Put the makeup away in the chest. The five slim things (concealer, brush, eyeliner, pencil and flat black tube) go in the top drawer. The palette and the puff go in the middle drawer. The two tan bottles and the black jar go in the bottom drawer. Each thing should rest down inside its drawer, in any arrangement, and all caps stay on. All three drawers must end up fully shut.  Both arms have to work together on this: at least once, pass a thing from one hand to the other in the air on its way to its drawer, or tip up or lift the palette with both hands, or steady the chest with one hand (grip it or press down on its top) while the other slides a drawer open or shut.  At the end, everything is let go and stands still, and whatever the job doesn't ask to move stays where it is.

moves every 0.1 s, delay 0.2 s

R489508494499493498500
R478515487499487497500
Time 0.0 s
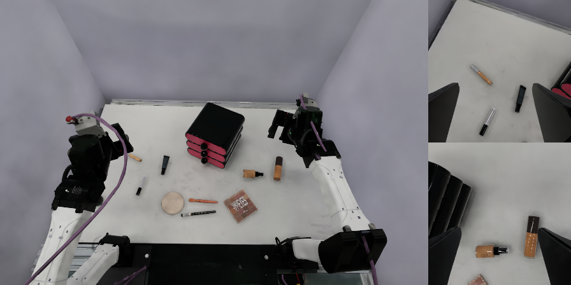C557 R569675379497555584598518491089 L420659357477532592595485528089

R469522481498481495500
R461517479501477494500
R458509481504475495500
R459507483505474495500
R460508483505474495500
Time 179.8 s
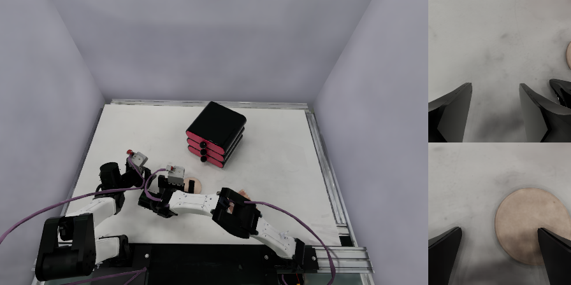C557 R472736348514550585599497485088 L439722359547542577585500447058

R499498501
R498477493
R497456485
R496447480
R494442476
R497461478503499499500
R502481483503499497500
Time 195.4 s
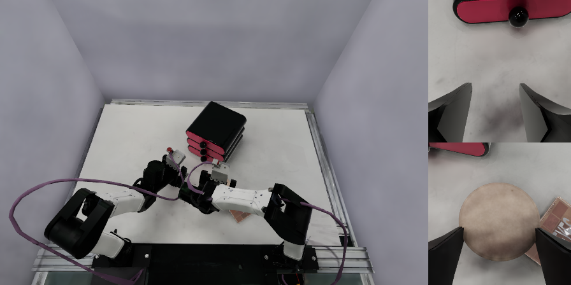C557 R514722342527559576595497469080 L474724362549544575584502445058

R535453494495499504490 L528479522510494494500
R534458494495499503490 L530479526510494493500
R532463494495499503490 L531479529511494493500
R524473495496499502490 L524480526509494493500
R519478495497499502490 L520480527509494493500
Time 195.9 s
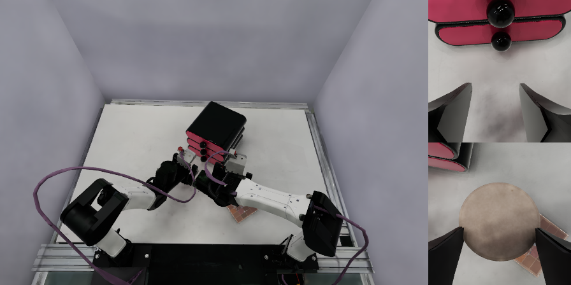C557 R524708341525564573595499468080 L484723366549538578584503446058

R515481496 L515480526508495494500
R513482497 L516481526508495494500
R512481498500501503490 L516483523507496495500
R510482499501501503490 L512484518506497495500
R509482499501501503490 L511485516506497495500
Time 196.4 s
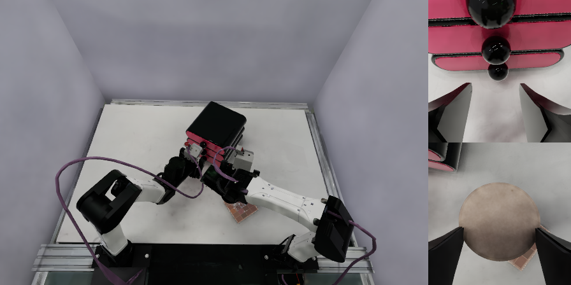C557 R529705340525567570595497469080 L490721373548532582586503449058

R508481500502500504490 L509485515506497495500
R509479500502500505490 L510486516506497496500
R508479501502501505490 L508487514505497496500
R507481500502501505490 L508486514505497496500
R505484500502501504490 L508486513505497496500
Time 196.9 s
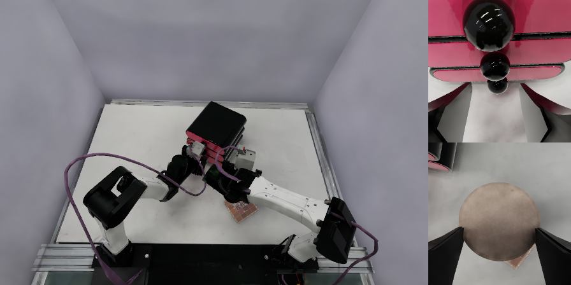C557 R531703340525567569595496469080 L493720377547529583586503450058

R504484500502501504490 L508487513505497496500
R503484501502501504490 L507487512504497496500
R503484501503501505490 L506488510504498496500
R502484502503500505490 L505487508504498497500
R500486502503500504490 L505488508504498497500
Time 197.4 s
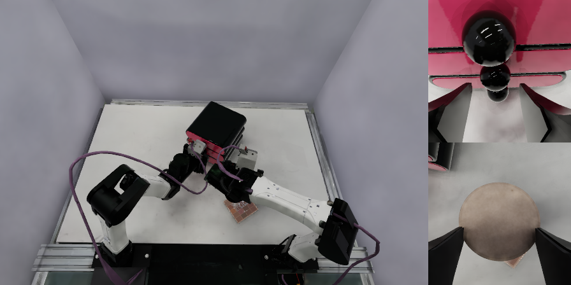C557 R532703339526568569595495469080 L494720379547528584587503450058

R499492502 L504488507504498497500
R498498502 L504488507504498497500
R498501501 L504489506503498497500
R498501501 L503492504502498498500
R498501501 L502497502
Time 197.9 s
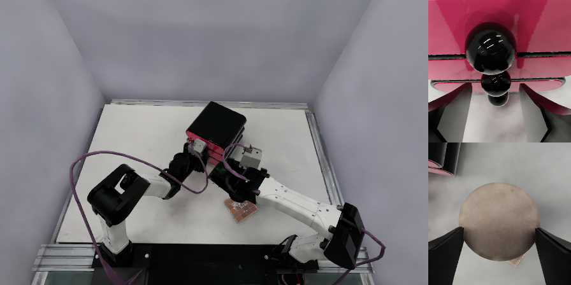C557 R533699339523567571595500469080 L494718380547525585587502451058

R499501501
R499502501 L499502500
R500503500 L499502499
R500502500
R500501500
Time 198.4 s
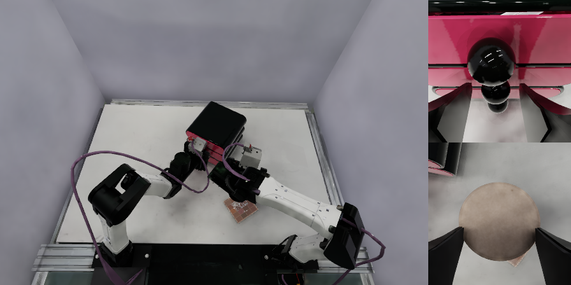C557 R533699340523567571595500469080 L495717381546523586588502452058

hold
hold
L500501499500501500460
L500501499500501500460
L500501499500500500460
L499501500500500500472
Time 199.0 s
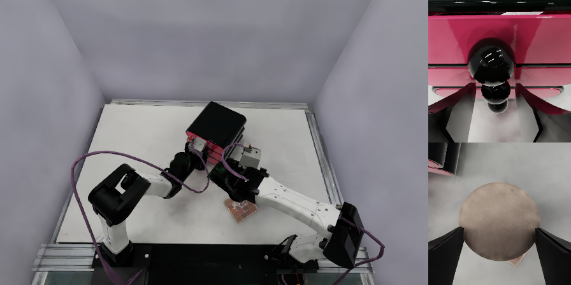C557 R533699340523567571595500469080 L495717381546523586588502452038

L499501500500500500472
L499501500500500500472
L499501499
L498501498
L494501487499500501490
L489501475
L484502465498499501490
L482502459497498502490
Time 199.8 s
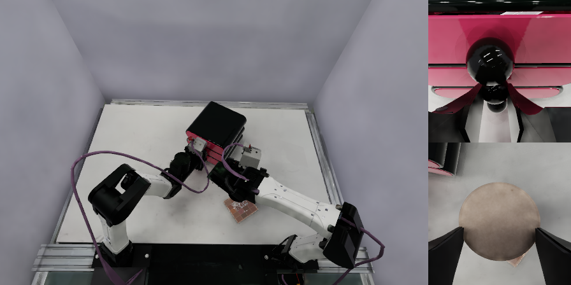C557 R533699340523567571595500469080 L495717380546523586588502452028

L484502459497497502490
L484502459497498502490
L483502459497498502490
L482502460497498502490
L483502460497498502490
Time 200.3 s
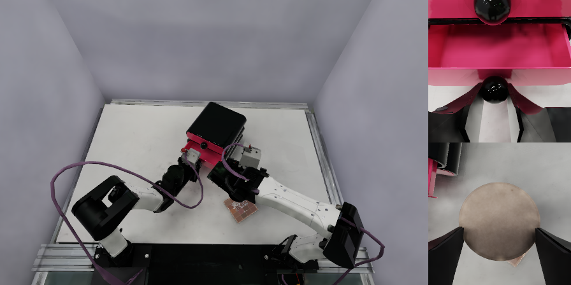C557 R533699340523567571595500469079 L489717367544525586589501454028

L484502463497498502490
L487502472498498502490
L489502476498498502490
L490502480498499502490
L490502480
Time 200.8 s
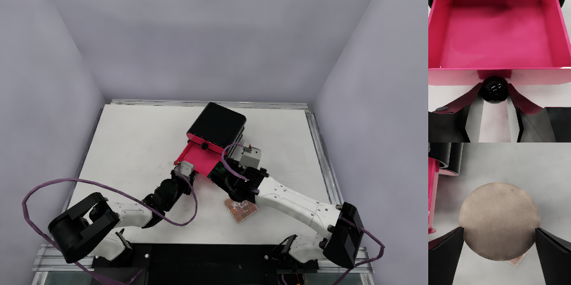C557 R533699340523567571595500469079 L484717354542527587590501456028

L490502482
L492502484
L493502486499499502490
L494502487
L493502487
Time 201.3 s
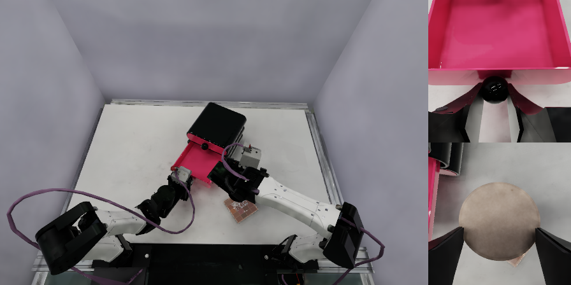C557 R533699340523567571595500469079 L481717348541529586590502456028

L493501489
L494501490
L495502493499499501524
L496502495499499501524
L496501496500500501523
